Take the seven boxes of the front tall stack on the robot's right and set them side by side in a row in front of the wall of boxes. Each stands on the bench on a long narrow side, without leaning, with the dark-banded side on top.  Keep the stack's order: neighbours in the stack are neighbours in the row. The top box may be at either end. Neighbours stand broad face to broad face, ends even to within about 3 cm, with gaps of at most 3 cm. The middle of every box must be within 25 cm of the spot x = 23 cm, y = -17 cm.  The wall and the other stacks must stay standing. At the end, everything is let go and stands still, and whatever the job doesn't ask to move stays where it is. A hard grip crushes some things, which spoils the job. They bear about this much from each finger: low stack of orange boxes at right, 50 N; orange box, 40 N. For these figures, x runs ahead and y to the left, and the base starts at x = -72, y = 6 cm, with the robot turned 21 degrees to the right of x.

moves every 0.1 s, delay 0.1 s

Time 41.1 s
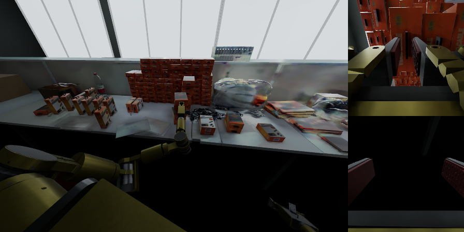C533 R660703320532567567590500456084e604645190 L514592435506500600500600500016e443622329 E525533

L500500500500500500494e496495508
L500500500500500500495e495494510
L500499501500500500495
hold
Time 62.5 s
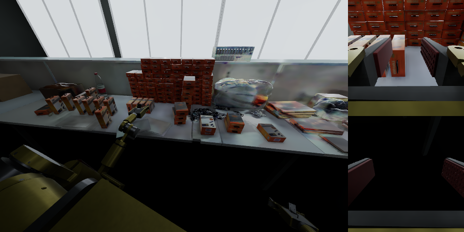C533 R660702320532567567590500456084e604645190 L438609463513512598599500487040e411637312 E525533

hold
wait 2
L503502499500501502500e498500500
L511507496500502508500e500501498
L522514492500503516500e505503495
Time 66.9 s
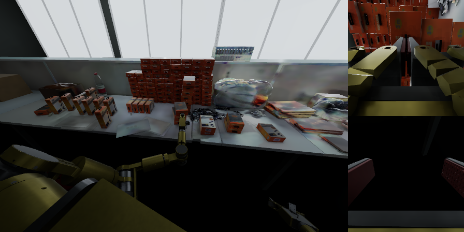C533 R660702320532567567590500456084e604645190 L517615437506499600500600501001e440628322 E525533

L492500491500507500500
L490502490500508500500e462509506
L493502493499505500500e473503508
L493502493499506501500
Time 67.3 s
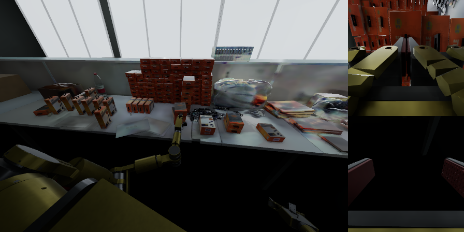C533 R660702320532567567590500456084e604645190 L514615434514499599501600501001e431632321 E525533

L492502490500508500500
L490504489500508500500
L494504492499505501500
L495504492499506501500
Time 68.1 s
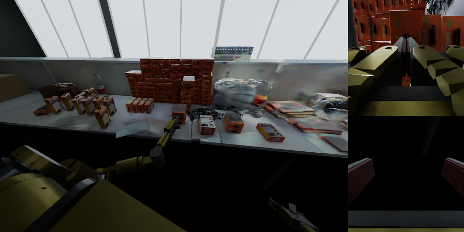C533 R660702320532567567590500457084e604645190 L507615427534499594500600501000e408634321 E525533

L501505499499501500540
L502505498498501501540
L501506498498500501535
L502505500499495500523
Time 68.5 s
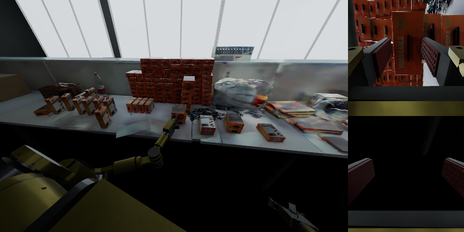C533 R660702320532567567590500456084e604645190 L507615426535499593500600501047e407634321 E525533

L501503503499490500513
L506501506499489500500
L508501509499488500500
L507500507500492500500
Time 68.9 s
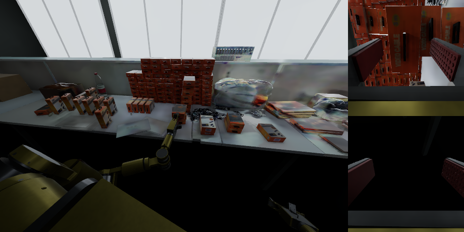C533 R660702320532567567590500456084e604645190 L508616428521500598500600500063e418634320 E525533

L508500507500492500500
L507502510499489500500
L507499507499492500500
L507499508500497500495
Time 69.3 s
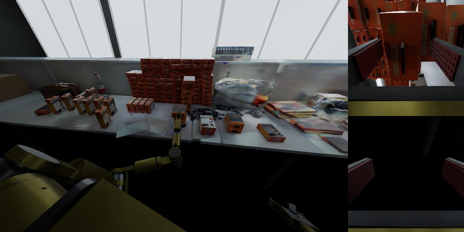C533 R660702320532567567590500456084e604645190 L511616432508500600500600500063e433632321 E525533

L508500510500500500495
L504500506500500500495
L500499502500500500492
L499500500499500500492e497495509
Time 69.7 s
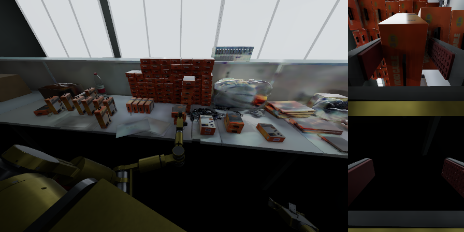C533 R660702320532567567590500456084e604645190 L512616435506499600500600501057e437630322 E525533

L500500500499500500492e497495510
L500500500500500501492
L499500500500499501492
L500495500500500500492
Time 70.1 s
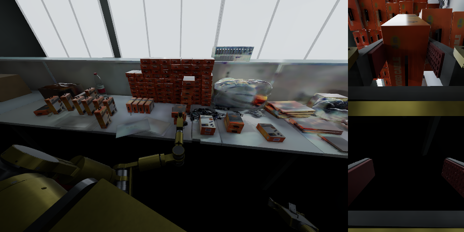C533 R660702320532567567590500456084e604645190 L513615435506499600500600501046e436629324 E525533

L500489500500500500495
L496481500500508500495
L493474500500517500506
L482479502500518500500
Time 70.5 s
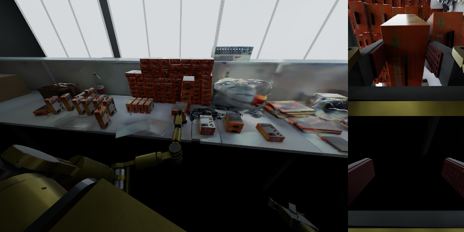C533 R660702320532567567590500456084e604645190 L512609435515500599501600500045e429629326 E525533

L478483502500518500500
L476486503500519501500
L476486505500519501500
L485493504500510501500
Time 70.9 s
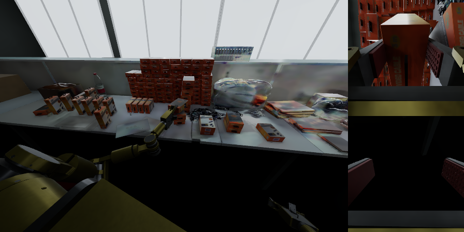C533 R660702320532567567590500456084e604645190 L504602436543499590501600500045e401626331 E525533

L493499502
L500502500
L501503500
L501503500
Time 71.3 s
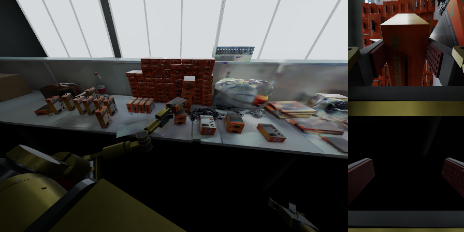C533 R660702320532567567590500456084e604645190 L501600437548499588500600501045e391623333 E525533

L500502500
hold
hold
hold
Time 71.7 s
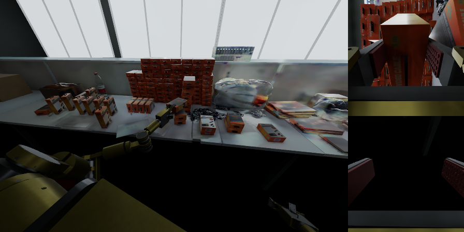C533 R660702320532567567590500456084e604645190 L502601436548500588500600500045e391623333 E525533

L498499504499499499500e502500501
L492496516497497494500e506501501
L483492531494494487500e511503500
L473489544492492480500e516504500
L464490553490491475500e519504499
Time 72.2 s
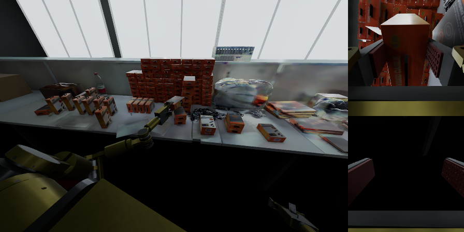C533 R660702320532567567590500456084e604645190 L496599446542499591515599494045e395623333 E525533

L456495558487490471500e523504499
L450501558486489466500e526504499
L446509555485488463500e528503498
L446520549484489462500e529502498
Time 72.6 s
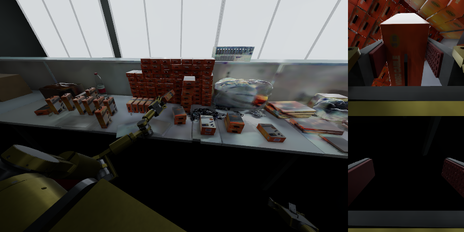C533 R660702320532567567590500456084e604645190 L477598470528501596560578482045e404625332 E525533

L451528540485490461500e529502497
L458534531486490463500e528501496
L466537523487491466500e525500497
L476535515490493471500e521499497
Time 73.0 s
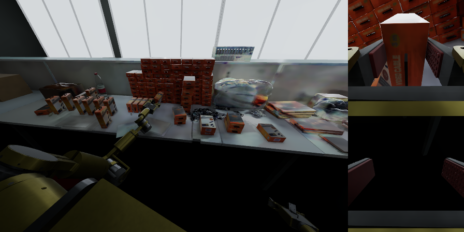C533 R660702320532567567590500456084e604645190 L457611486516510598594529482045e415626331 E525533

L484528509493495479500e516499497
L492517504495497488500e510499499
L497506502498499496500e504499500
hold
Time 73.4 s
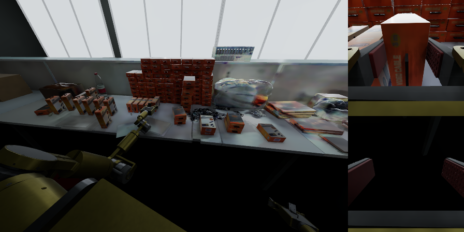C533 R660702320532567567590500456084e604645190 L451622489513516598599501487045e421626330 E525533

hold
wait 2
L499506500
L499512500
L498514500
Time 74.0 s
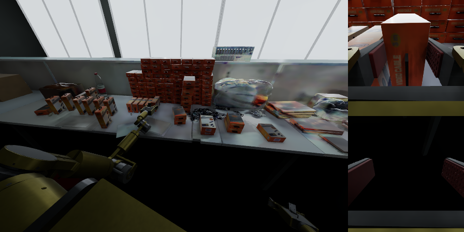C533 R660702320532567567590500456084e604645190 L451622489513515598599501487045e422626330 E525533

L498513500
L498510500
L499508500
L499506500
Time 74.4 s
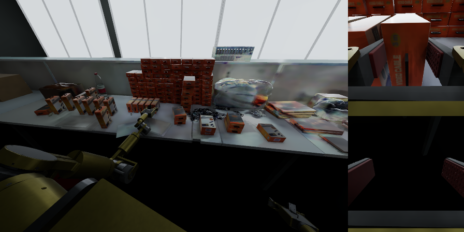C533 R660702320532567567590500456084e604645190 L450628489513516598599501487045e424626329 E525533

L500504500
L500502499500500499514
L500501499500500499507
hold
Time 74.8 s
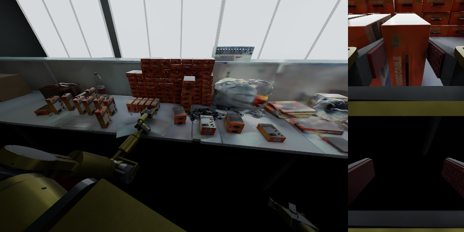C533 R660702320532567567590500456084e604645190 L450628489513515598599500487050e424627328 E525533

hold
L497487479
L495474459
L496472452500501501495
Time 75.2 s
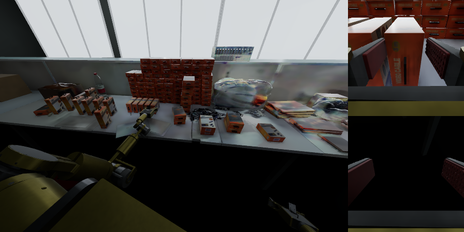C533 R660702320532567567590500456084e604645190 L449624484513515598599499487052e421629325 E525533

L494471452500500500495
L494470451500500500492
L495470451500500500494
L498483473500501500495
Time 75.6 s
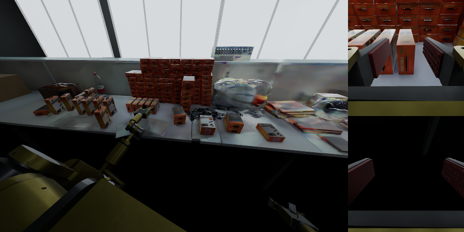C533 R660702320532567567590500456084e604645190 L446611463512516598599499488044e411636316 E525533

L500496494
hold
hold
hold
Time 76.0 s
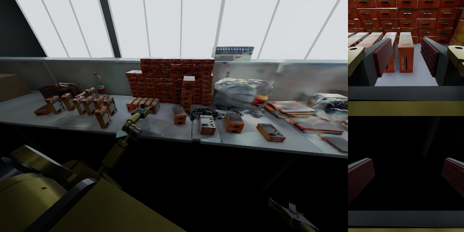C533 R660702320532567567590500456084e604645190 L446608459513515598599499487040e410637313 E525533

L503502499500500502500e502501498
L511508495501502509500e504502497
L523515491501504518500e505503495
L534520486501505525500e507503494
L543522481503507531500e508504492
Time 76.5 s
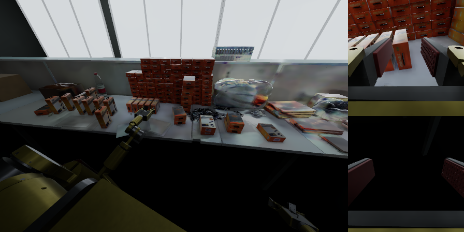C533 R660702320532567567590500456084e604645190 L453612456514517598597519483040e411638312 E525533

L550524476504510535500e509505489
L555523471506511538500e511505488
L557518467508511539500e512505487
L558514463509511538500e512505488
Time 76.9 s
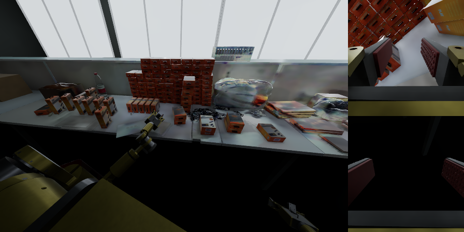C533 R660702320532567567590500456084e604645190 L474621445518517597568569475040e415640307 E525533

L557508461510511536500e512504488
L554504460511511533500e511504487
L548500462511509528500e510503488
L539498467509507522500e509502490
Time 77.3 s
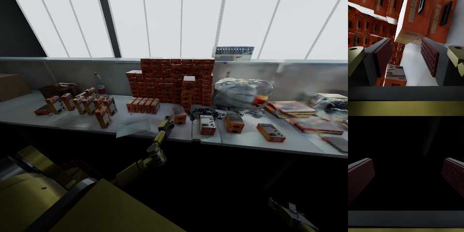C533 R660702320532567567590500456084e604645190 L498624429524513596520596482040e420642302 E525533

L529498474507506516500e506502493
L517498485505504509500e503501495
L506500494502501504500e501500498
hold
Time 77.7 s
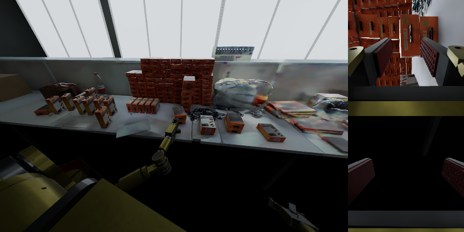C533 R660702320532567567590500456084e604645190 L508623420528510595498600491040e422643300 E525533

hold
hold
hold
L502501506500497500495
L504503511500495500495
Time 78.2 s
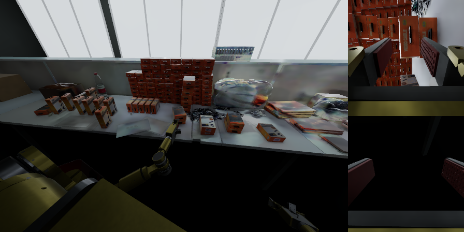C533 R660702320532567567590500456084e604645190 L508623420527510596497600491040e423642300 E525533

L506502513500494499492
L506502513500494499492e514491518
L506501512500494500492e511490522
L504499507500497501492
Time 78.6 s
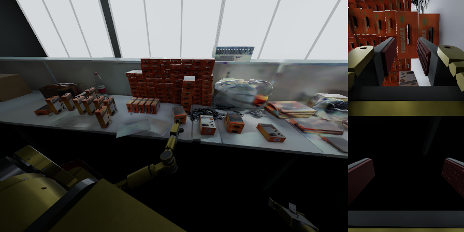C533 R660702320532567567590500456084e604645190 L510625426519510598498600490028e430640304 E525533

L504500507500497500492
L504503511500495499492
L506502513500494500500e514487520
L506501513500494500500e513485524
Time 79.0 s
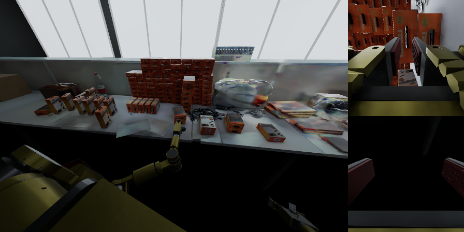C533 R660702320532567567590500456084e604645190 L512626430512510599499599490016e435637309 E525533

L506500513501495500500
L504500507500497500500
L502499508
L501500512e496491519
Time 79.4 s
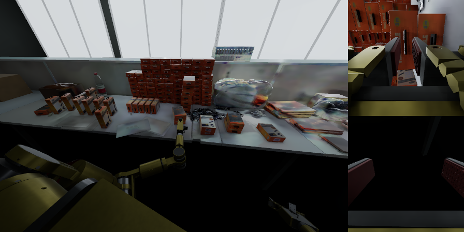C533 R660702320532567567590500456084e604645190 L513627434506510599499599490016e440632315 E525533

L501501513e495490522
L500498508501500500495
L500498503501500500495
L500499500500500500494
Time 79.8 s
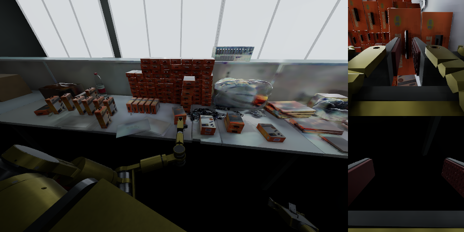C533 R660702320532567567590500456084e604645190 L514627438506510599500599490013e439629321 E525533

L500500500500500500495
L500500500500500500495e496495510
Le495495512
L496498496500503500500
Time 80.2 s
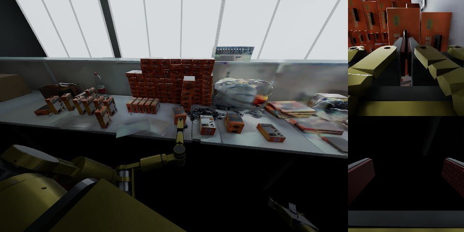C533 R660702320532567567590500456084e604645190 L514627438506510599500599490002e437629322 E525533

L492500492500506500500
L490503490500507500500
L490503489500507500500
L490503489499507501500
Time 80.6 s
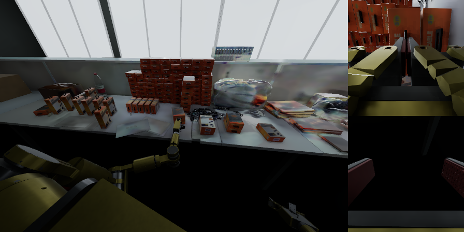C533 R660702320532567567590500456084e604645190 L510626435514509599500600491001e428632322 E525533

L493503491499505501500
L493504491499505500500
L492504490499506500500
L491504489499507500500
